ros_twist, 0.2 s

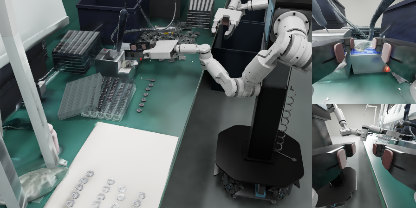R 319 -301 132, 18 97 -14, 98 -18 0, 69. L 819 -44 114, 97 -14 -19, -14 -99 -3, 72. Base. Camera 286 1895 1165, 15 -80 -58, -98 -19 0

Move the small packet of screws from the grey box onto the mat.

right_twist: {linear: {x: 0.000, y: 0.000, z: 0.000}, angular: {x: 0.00, y: 0.00, z: 0.00}}
right_gripper: {position: 0.069}
left_twist: {linear: {x: 0.027, y: 0.004, z: 0.002}, angular: {x: 0.00, y: 0.00, z: 0.00}}
left_gripper: {position: 0.073}
cmd_vel: {linear: {x: 0.000, y: 0.000}, angular: {z: 0.00}}
